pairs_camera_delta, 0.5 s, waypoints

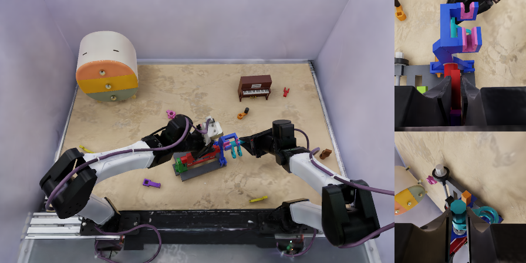R 178 36 990, -39 -20 90, 23 93 30, 18. L 52 55 917, 83 -1 56, 32 83 -46, 12. Camera 966, 0 -49 -87

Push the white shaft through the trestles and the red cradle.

R: position x=-2 y=+2 z=-1 rotation rx=-0.9 ry=-1.4 rz=+0.1 grip=-18 | L: position x=-1 y=+0 z=-1 rotation rx=+0.1 ry=+0.1 rz=+0.0 grip=+13
